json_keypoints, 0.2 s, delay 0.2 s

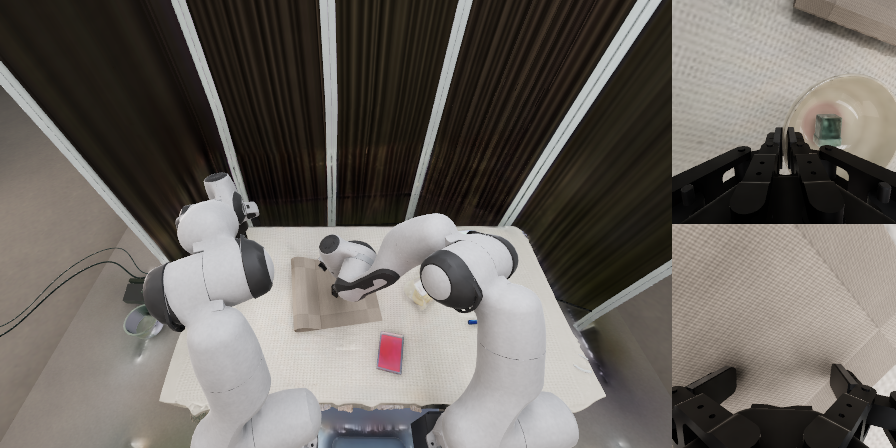R 502 42 9, 10 -21 -97, 73 -65 22, 85. L 580 432 146, -13 -6 -99, -91 -39 15, 4. Camera -63 73 1067, 64 2 -77, -1 -100 -3
{"right": {"points": [489.5, 67.2, 125.2, 463.6, 75.7, -2.9, 539.8, 7.5, 20.1]}, "left": {"points": [596.3, 439.4, 265.1, 569.5, 427.1, 148.2, 591.5, 436.7, 144.6]}}

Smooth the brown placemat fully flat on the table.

{"right": {"points": [477.5, 16.2, 133.4, 455.1, 23.7, 4.7, 531.6, -43.0, 30.0]}, "left": {"points": [596.4, 439.5, 265.1, 571.2, 427.9, 147.9, 589.6, 435.8, 145.0]}}
